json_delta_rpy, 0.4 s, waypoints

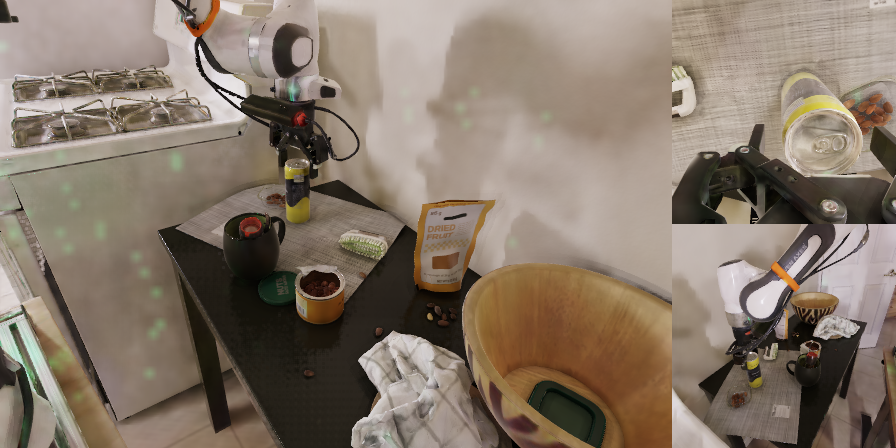R 624 206 125, 0 0 -100, -14 99 0, 88. Camera 107 -428 508, 60 59 -54, 72 -70 4

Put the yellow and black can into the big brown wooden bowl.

{"arm": {"position": {"x": -2.8, "y": -2.9, "z": -12.0}, "rotation": {"roll": -0.2, "pitch": -0.7, "yaw": 0.3}}}
